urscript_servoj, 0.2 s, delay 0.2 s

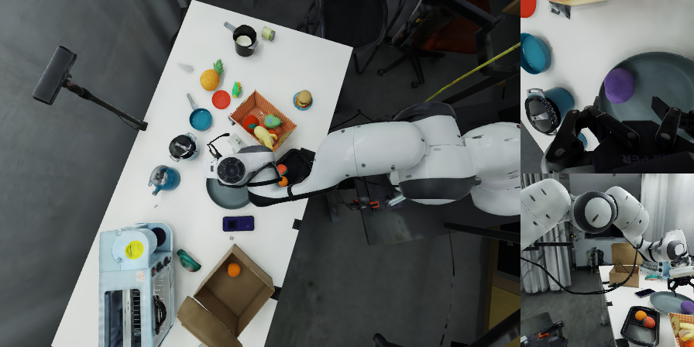R joints -15 54 6 -70 -19 134 -36, 782 -185 104, 15 -19 -97, -58 78 -25, 88. Camera 668 -52 886, -2 -10 -99, -98 18 0
servoj([-0.2642, 0.9487, 0.0995, -1.2148, -0.3346, 2.3429, -0.6265])
rq_move(0)

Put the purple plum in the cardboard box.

servoj([-0.2579, 0.9634, 0.0889, -1.1825, -0.3122, 2.3158, -0.6361])
